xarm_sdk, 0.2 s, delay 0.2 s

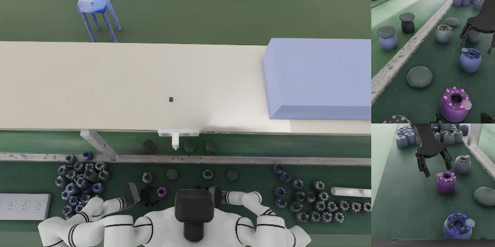R 148 -28 49, 10 70 -71, 99 -15 0, 65. L 147 186 49, 26 -65 -71, -93 -37 0, 65. Camera 34 37 1360, 36 -1 -93, 1 -100 1
right.set_servo_cartesian([147.6, -28.0, 48.8, -179.8, -45.1, 81.2])
right.set_gripper_position(843)
left.set_servo_cartesian([147.4, 186.5, 48.6, 179.9, -44.4, -68.1])
left.set_gripper_position(838)

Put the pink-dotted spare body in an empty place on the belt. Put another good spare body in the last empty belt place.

right.set_servo_cartesian([154.7, 10.3, 30.1, -180.0, -45.4, 81.3])
right.set_gripper_position(805)
left.set_servo_cartesian([162.5, 150.4, 29.7, 180.3, -44.7, -68.5])
left.set_gripper_position(806)
